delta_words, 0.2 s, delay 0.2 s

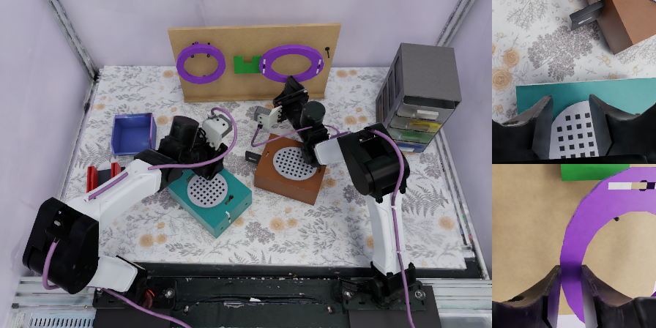R 110 816 737, -45 -2 89, 2 -100 -1, 21. L -96 846 492, 52 66 54, 72 -1 -69, 38. Camera 972, -1 87 50, 100 2 0

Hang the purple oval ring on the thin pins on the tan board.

R right 37 down 6 away 15 tipnear 1 tipright 2 close 21 L right 0 tipaway 0 open 1
